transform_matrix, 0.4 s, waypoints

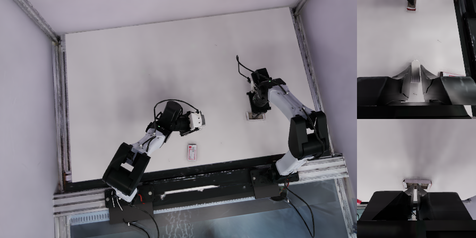R 275 -278 20, -2 -1 -100, 0 -100 1, 6. L 253 -13 39, -1 -86 -50, -100 0 2, 22. Camera 61 96 1163, 20 -3 -98, -14 -99 0
right matrix: 1.000 0.004 -0.020 0.275 0.004 -1.000 -0.014 -0.278 -0.020 0.013 -1.000 0.020; gripper: 0.006
left matrix: 0.016 -1.000 -0.006 0.253 -0.502 -0.003 -0.865 -0.013 0.865 0.017 -0.502 0.039; gripper: 0.022

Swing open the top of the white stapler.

right matrix: 0.979 -0.203 -0.013 0.277 -0.204 -0.979 -0.003 -0.275 -0.012 0.006 -1.000 0.016
left matrix: 0.018 -1.000 -0.006 0.253 -0.502 -0.004 -0.865 -0.013 0.865 0.018 -0.502 0.040; gripper: 0.000
